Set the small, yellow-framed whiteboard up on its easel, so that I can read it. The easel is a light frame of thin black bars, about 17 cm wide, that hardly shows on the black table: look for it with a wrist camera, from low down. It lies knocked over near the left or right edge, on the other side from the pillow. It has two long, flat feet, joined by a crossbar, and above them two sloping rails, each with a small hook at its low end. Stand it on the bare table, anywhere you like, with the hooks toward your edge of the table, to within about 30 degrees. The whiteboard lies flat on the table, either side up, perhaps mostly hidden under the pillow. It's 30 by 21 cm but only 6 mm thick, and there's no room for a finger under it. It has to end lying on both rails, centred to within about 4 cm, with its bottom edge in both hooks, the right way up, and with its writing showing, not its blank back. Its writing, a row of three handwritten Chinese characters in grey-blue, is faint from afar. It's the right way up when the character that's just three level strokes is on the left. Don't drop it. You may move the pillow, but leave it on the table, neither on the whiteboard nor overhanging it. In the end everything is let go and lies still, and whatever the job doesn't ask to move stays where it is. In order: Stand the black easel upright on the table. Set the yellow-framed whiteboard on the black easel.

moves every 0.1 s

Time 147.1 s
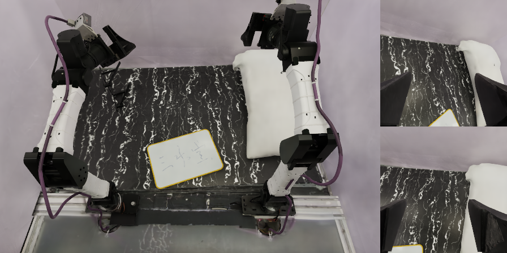C559 R554629419472529591595523522090 L439633411538522590579442480091

L497508503499499508500
L494515506499497516500
L491522509498496523493
L488523511498495527493
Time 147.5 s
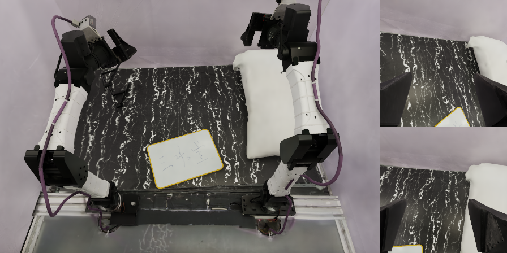C559 R554629419472529591595523522090 L438639412534529590586452483086

L486521511499494529492
L483516511500494530500
L482513510501494531495
L482512511501494531500
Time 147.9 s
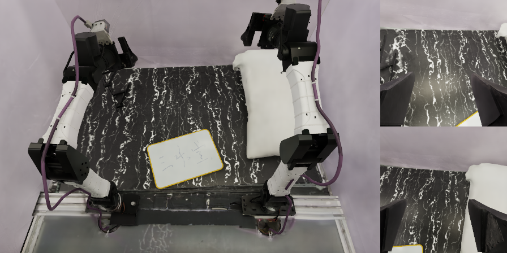C559 R554629419472529591595523522090 L436648415522539589596475487080

L481513511501494531494
L481513512501494531500
L481514512501493531494
L481516512500493531500
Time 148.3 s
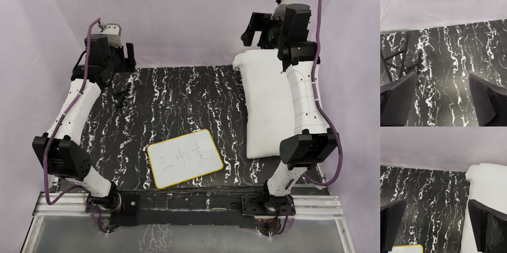C559 R554629419472529591595523522090 L433654418508544589599503490073

L481518512500493531494
L480520513500493531500
L480519514500493531494
L480516514501493531500
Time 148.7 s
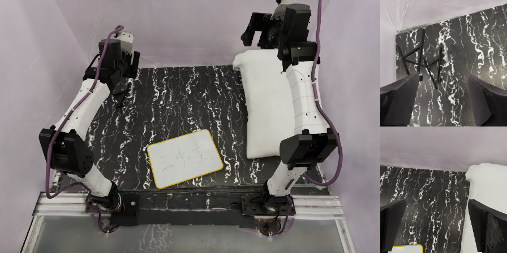C559 R554629419472529591595523522090 L430662420492548588595530492066

L481514515502493530495
L481513514503493530500
L481512514503493530495
L481511514503493530500
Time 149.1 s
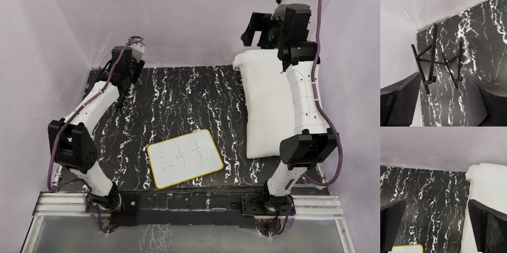C559 R554629419472529591595523522090 L426670423477545586583556493061

L482510515503493530494
L483509514503493530500
L483509514503493530500
L484508513503493530500
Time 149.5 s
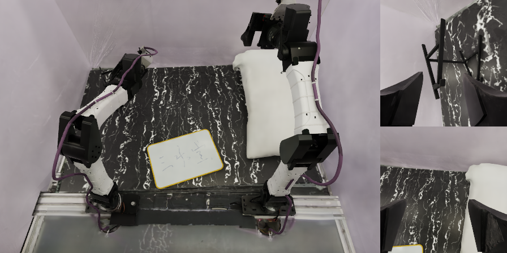C559 R554629419472529591595523522090 L423678426463538585564576494056

L484507512504493529500
L484506512504492529500
L485506511504492529500
L485505511504493529500
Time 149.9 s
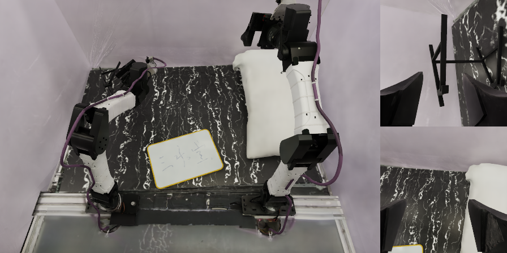C559 R554629419472529591595523522090 L419686430451527583540591494056

L489498507505494521500
L490496506505494519500
L491492505506495517500
L491495505505495517500
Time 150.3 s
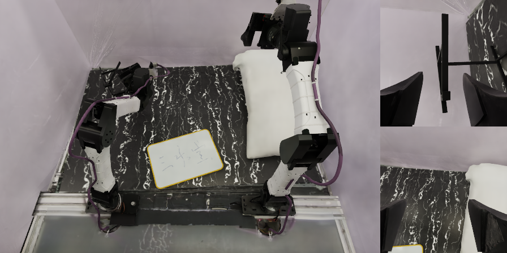C559 R554629419472529591595523522090 L417688432445516582522597496056

L493499502503495513500
L494499502503496511500
L494496501504496510500
L493497501504496510500
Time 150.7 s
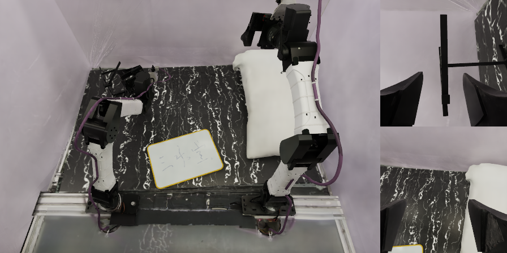C559 R554629419472529591595523522090 L416690433442509581511599496056

L494501501503496510500
L494503501502496510500
L494501500502496509500
L494498499502497506500
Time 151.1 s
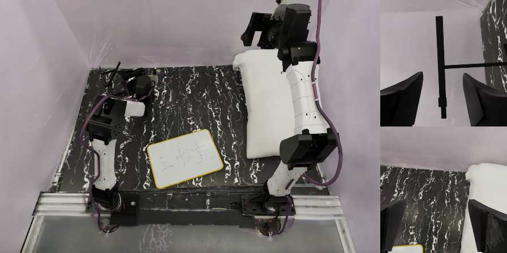C559 R554629419472529591595523522090 L416693434441504580501600496056

L494495498503497503500
L495494498503497501500
L495496498503497500500
L495497498502498500500
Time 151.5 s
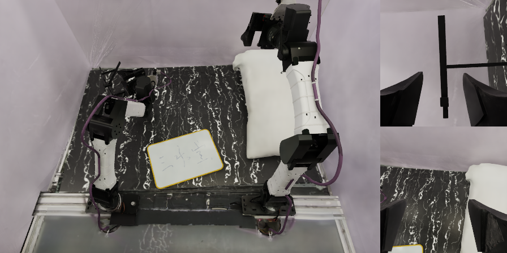C559 R554629419472529591595523522090 L416692434440502580499600497056

L495498498502498500500
L496498498
L496499499
L496501499
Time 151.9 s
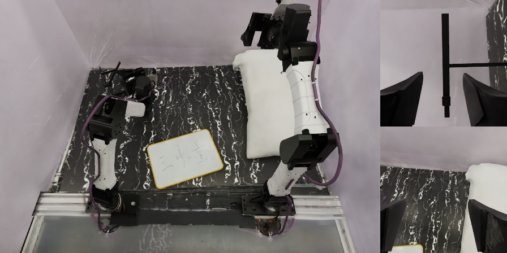C559 R554629419472529591595523522090 L415691434439501580499600499056

L497502500
L499502500
L500502500
hold
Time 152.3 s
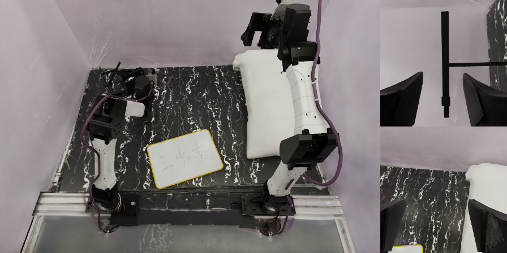C559 R554629419472529591595523522090 L414691434439501579499600499056

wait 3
L494502511
L489502519
L487502524
L486497526500502500489
L491492524501503499489
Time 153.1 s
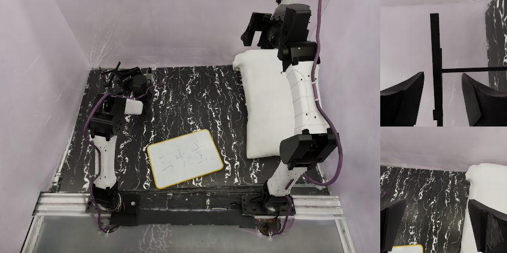C559 R554629419472529591595523522090 L409694438436501577499600497049

L495491522501504500492
L499492518501504500500
L500495516500503500491
L499496515499503500491
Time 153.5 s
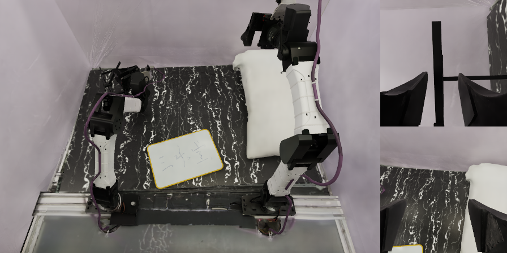C559 R554629419472529591595523522090 L407694441437501578499600498040

L498494516500503500494
L496493516
L496493515
L498493514
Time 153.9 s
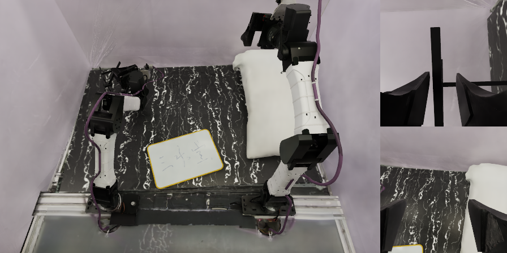C559 R554629419472529591595523522090 L405694444437501578499600498036

L500493512
L502493510
L503493509500502500464
L502493508500502500464
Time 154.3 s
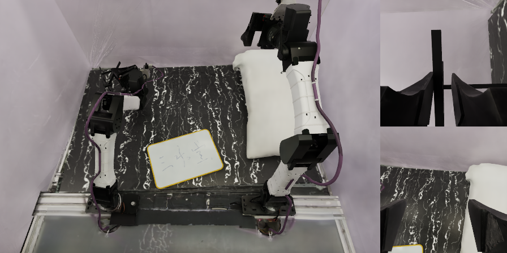C559 R554629419472529591595523522090 L405692445438500578499600499018

L502494508500502499477
L502504504497502500489
L501501503499501499489
L501501503500501499489
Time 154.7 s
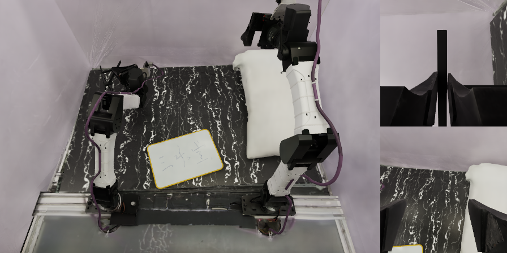C559 R554629419472529591595523522090 L405692446438501579499600498012

L501501502
L501501501
hold
hold
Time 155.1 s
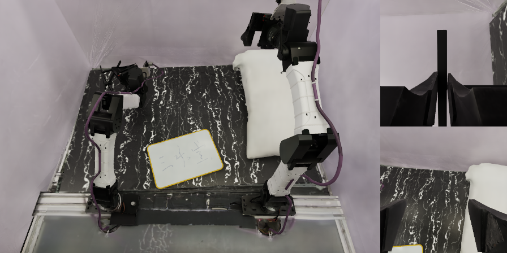C559 R554629419472529591595523522090 L405692447439501579499600498012

L501487498501501497490
L501474496501501495490
L501468490502503488490
L502463483505504481490
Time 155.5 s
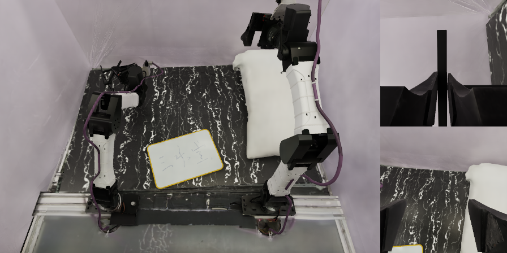C559 R554629419472529591595523522090 L406691447440507580505600495012

L501462476508504476490
L500463472510504473490
L498470471510503472490
L498478471510503472490
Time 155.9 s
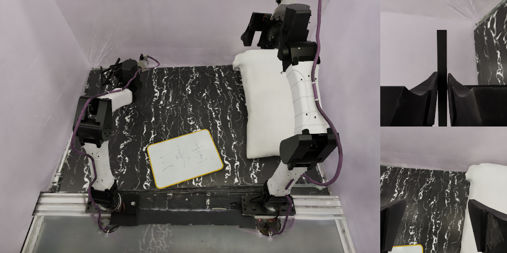C559 R554629419472529591595523522090 L407684441448517583529596499012

L498485471509503472490
L499488471509503472490
L500488472510503471490
L500487473511503471490
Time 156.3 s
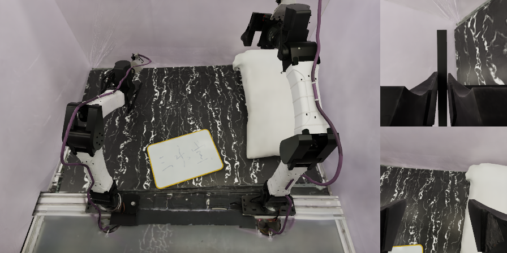C559 R554629419472529591595523522090 L406686434456528585553585499012

L501489473512503471490
L502491474512503471490
L503494475512504472490
L504496476513504472490
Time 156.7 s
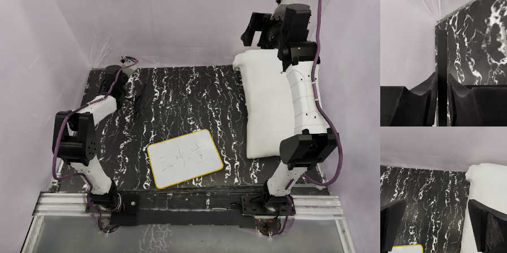C559 R554629419472529591595523522090 L406690426467536587574567501012

L504498477513504472490
L504498479514504472490
L505497481516504472490
L506495483518504472490
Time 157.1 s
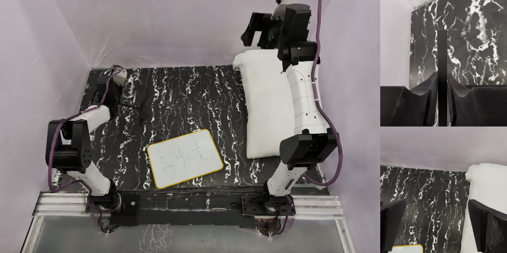C559 R554629419472529591595523522090 L405699417478543587590544500012

L506496485519504472490
L507496487519504472490
L507499489520504473490
L507500490520504474490
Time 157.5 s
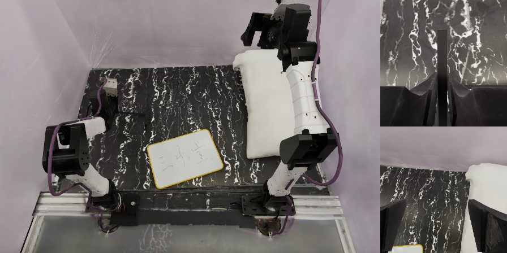C559 R554629419472529591595523522090 L405710409491545589598517501012

L507490496520504481490
L506489502518503487490
L505491507517503493490
L504497505514502495490
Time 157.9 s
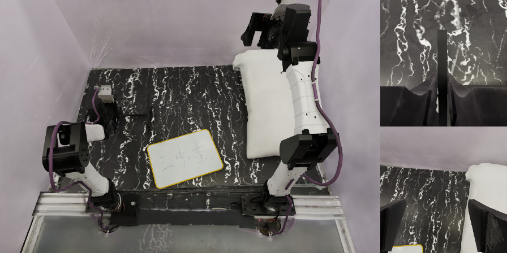C559 R554629419472529591595523522090 L407714407499539592600501500012

L501500503512501497490
L499495504511500499490
L499493504510500500490
L499496502508500501490
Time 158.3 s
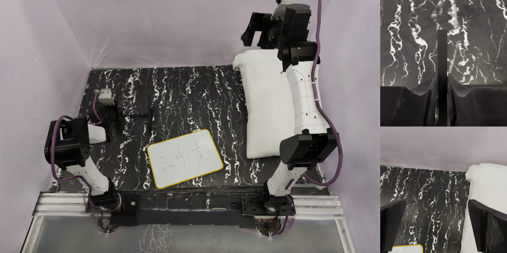C559 R554629419472529591595523522090 L407717408501535594600498500012

L499497500507500502490
L498500499506499502490
L498502498505499502490
L498503497504499502490
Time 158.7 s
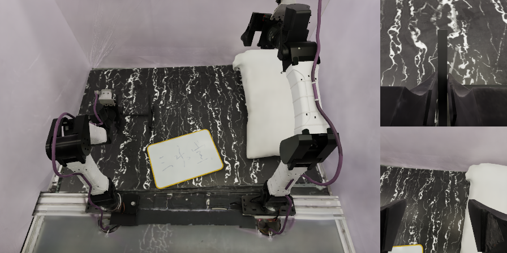C559 R554629419472529591595523522090 L407717409501531595600498499012

L498503496503499501490
L498503495
L498503494
L498504494
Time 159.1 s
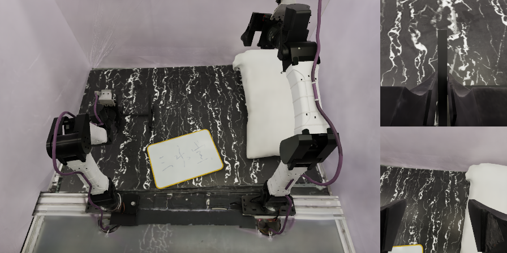C559 R554629419472529591595523522090 L407717409501529596600498499012

L498503494
L498503495
L498503496
L498503497
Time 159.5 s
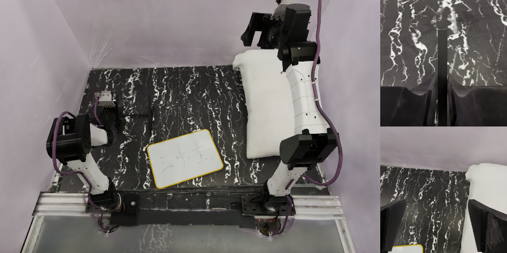C559 R554629419472529591595523522090 L407717409501528596600498499012

L498504498
L499503498
L499503498
L499503498
L500503499
L500503499
L500503499
L500503499
L500503499
L500503499
L500503499
L500503499
L500503499
L500503499
L500503499
L500503499
L500502499
R496513493495499499486 L500503499498500500530
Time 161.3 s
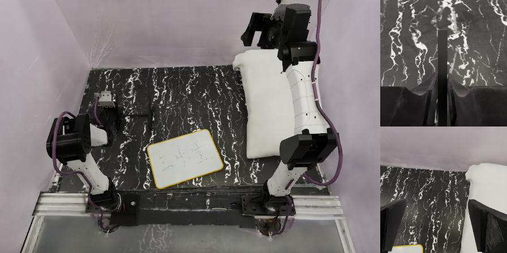C559 R554629419472529591595523522088 L407717408501528596600498499013

R493527486490497497486 L500502499498500500530
R489539480486496496489 L500502499499500500526
R491531480488496496500 L499487506505500501500
R487526475490495495485 L499478511509501502500
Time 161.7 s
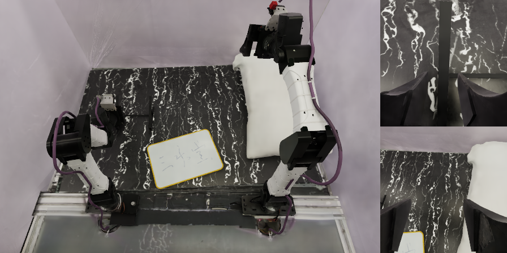C559 R553642417471543586595524520074 L407724405501537593600497500041

R487522472491495495485 L499477511509501502500
R486527469489494494490 L499478511509501502500
R489520474491495495500 L499479510509501502500
R490522475490495495486 L499472502508501501500
